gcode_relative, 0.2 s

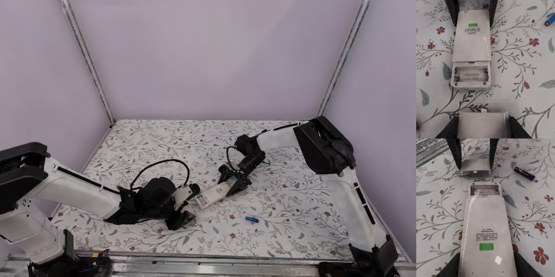R 284 -45 15, -45 70 -56, 84 54 -1, 55. L 182 84 26, 38 -59 -71, -85 -53 -1, 54. Camera -175 -5 653, 76 3 -65, 3 -100 -2

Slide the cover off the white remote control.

T1 G91 G1 X0.0 Y0.0 Z0.0 A0.0 B0.0 C0.0 S30.4
T2 G91 G1 X0.4 Y0.9 Z-1.0 A0.2 B0.1 C0.0 S43.3
